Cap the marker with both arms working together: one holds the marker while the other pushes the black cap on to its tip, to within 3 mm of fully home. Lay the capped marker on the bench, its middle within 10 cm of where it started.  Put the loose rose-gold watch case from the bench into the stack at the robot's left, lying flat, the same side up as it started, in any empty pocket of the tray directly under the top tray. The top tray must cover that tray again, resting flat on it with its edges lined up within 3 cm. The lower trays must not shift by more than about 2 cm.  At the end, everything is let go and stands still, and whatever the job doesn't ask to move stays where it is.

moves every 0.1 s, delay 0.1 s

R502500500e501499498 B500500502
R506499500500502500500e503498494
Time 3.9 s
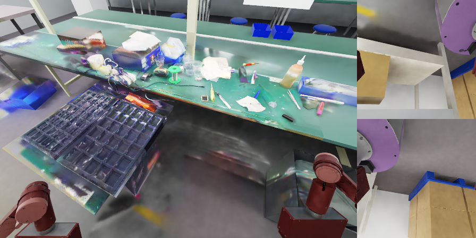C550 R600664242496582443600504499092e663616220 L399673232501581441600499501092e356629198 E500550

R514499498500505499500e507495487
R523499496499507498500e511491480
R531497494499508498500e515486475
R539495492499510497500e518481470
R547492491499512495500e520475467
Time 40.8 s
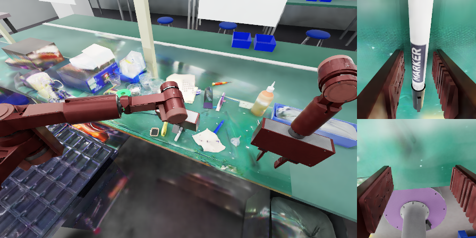C549 R570619300499600500587501451049e650521266 L499635350513595528409500541033e404561298 E500550

hold
hold
hold
L499488498
L498476495
L492465490499497500500
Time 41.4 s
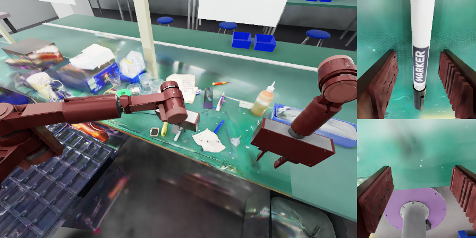C549 R570619300499600500587501451049e650521266 L499633349512595528409500541033e403560298 E500550

L486460485498495500500
L473471477497487501500
L461485470495480502500
L455494468494478502500e471507498
L454497468494477501500e469512496
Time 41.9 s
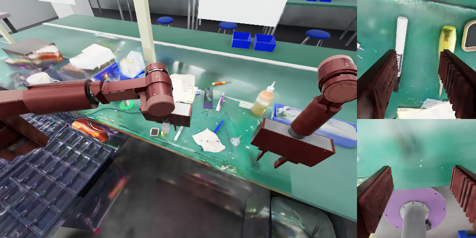C549 R570619300499600500587501451049e650521266 L483618336503597523401500514033e392553298 E500550

L455499466493476500500
L455498467493476499500
L454498467493477499500
L454498466493477499500
L455498467494476498500
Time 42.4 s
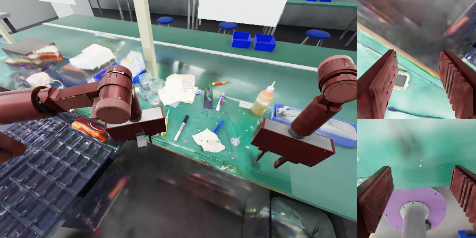C549 R570619300499600500587501451049e650521266 L461617320497599512404500473033e376558295 E500550

L455498467494476497500e458522481
L454499466494477496500e456525477
L454500466494477496500
L473499481497486498500
L493500495499497500500
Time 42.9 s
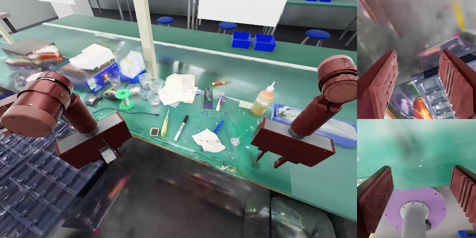C549 R570619301499600500587501451049e650521266 L438616304500600501423500436033e355566285 E500550

hold
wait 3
B504503506
B507506511
B510510516
B512513518
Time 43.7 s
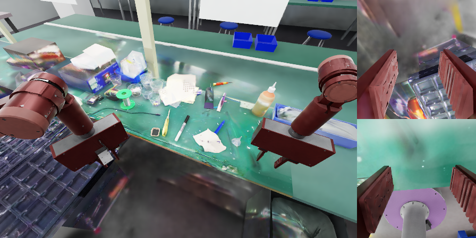C549 R569619301499600500587501451049e650521267 L437616303500600500424500435033e352566284 E500550

B513514521
B513515522
B514515523
B514515522
B514515522
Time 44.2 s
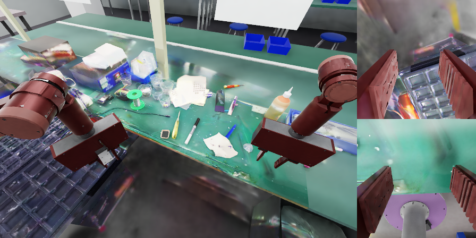C549 R576623305499600500588501453049e657524272 L443619304500600500426500433033e359570283 E500550

B514515522
B514515522
B513515522
B513515522
B513514522
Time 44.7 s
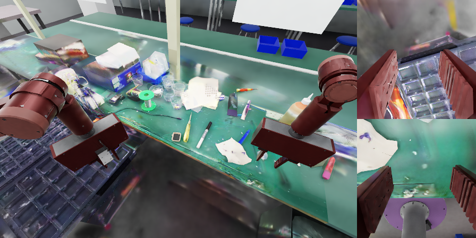C549 R574616301499600500588501453049e655517268 L441612300500600500426500433033e357563279 E500550

B514514522
B514514522
B514515522
B514515522
B514515522
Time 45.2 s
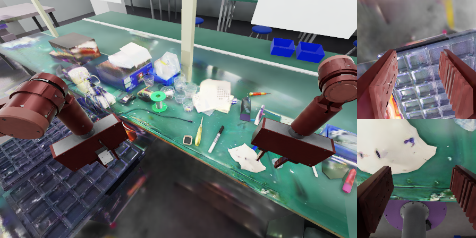C550 R572619303499600500588501453049e653520271 L440616301500600500426500433033e356566280 E500550

B514515522
B514515522
B514515522
B513514522
B513514522
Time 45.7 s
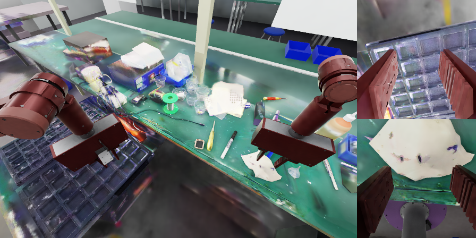C550 R575620303499600500588501452049e656521270 L442616302500600500426500433033e358567282 E500550

B513514522
B514514522
B514515522
B514515522
B514515522
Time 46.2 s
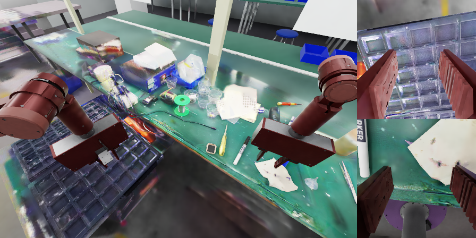C549 R573619303499600500588501453049e654521271 L440616303500600500426500433033e356566282 E500550

B514515523
B514514523
B514514522
B514514522
B514514522
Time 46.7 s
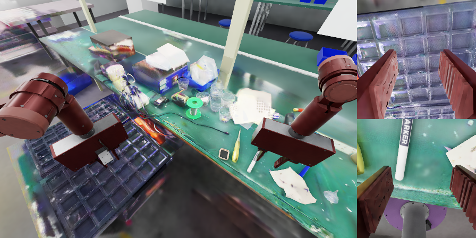C550 R574619303499600500588501453049e655521271 L441616302500600500426500433033e357566281 E500550

B514515522
B514515522
B514515522
B514514522
B514514522
